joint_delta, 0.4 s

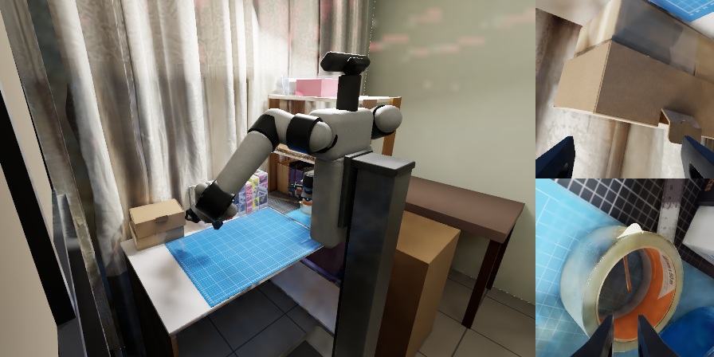R joints 23 24 -6 -125 -68 67 -48, 389 -341 93, 40 -40 -83, 40 -74 55, 13. L joints -6 57 -36 -113 -105 8 -48, 516 260 160, 79 24 -57, -42 88 -21, 61. Camera -440 664 679, 71 -62 -34, -66 -76 0

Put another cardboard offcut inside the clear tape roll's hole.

R536652440433465471406501 L500500500500500500500499
